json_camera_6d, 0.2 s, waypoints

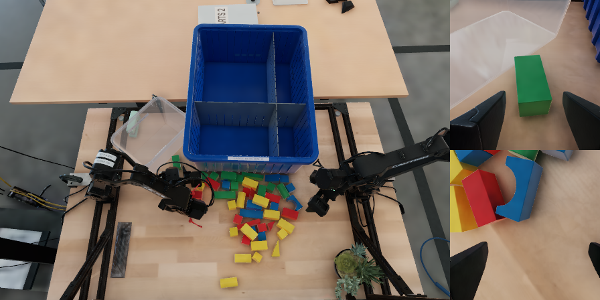R 313 185 999, -37 57 73, 58 -47 66, 80. L -183 74 1077, -9 -57 82, 99 -9 4, 46. Camera 1037, -1 -42 -91
{"right": {"position": [0.313, 0.185, 0.999], "rotation": [-0.722, -0.674, 0.156, 0.584, -0.471, 0.661], "gripper": 0.080}, "left": {"position": [-0.183, 0.074, 1.077], "rotation": [-0.055, -0.814, -0.578, 0.995, -0.094, 0.038], "gripper": 0.046}}

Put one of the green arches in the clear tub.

{"right": {"position": [0.314, 0.185, 0.999], "rotation": [-0.722, -0.674, 0.156, 0.583, -0.472, 0.661], "gripper": 0.080}, "left": {"position": [-0.184, 0.071, 1.081], "rotation": [-0.055, -0.814, -0.579, 0.995, -0.092, 0.034], "gripper": 0.045}}
